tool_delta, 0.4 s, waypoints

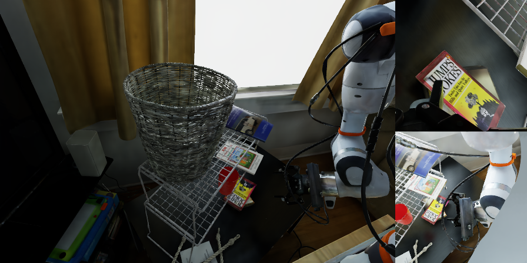R 345 649 500, -78 52 35, 5 -51 86, 90. Camera 868, 3 61 79, 100 -5 0

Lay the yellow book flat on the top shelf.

R384509498503505435499
